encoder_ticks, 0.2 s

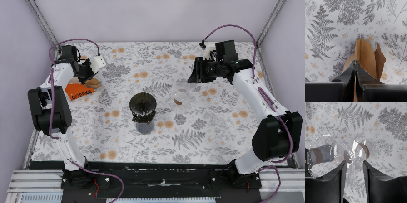R joints 11 90 79 -38 -26 8, 369 -143 201, 47 56 -68, 36 -83 -43, 30. L joints 7 112 85 -35 24 68, 468 328 88, 48 -36 -80, -84 -46 -30, 0. Camera -160 11 953, 49 2 -87, 0 -100 -2
2174,3077,2944,1616,1751,2138,30,2133,3321,3014,1651,2326,2824,0

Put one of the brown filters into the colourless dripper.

2155,3055,2974,1556,1734,2123,30,2179,3305,3067,1589,2419,2801,0
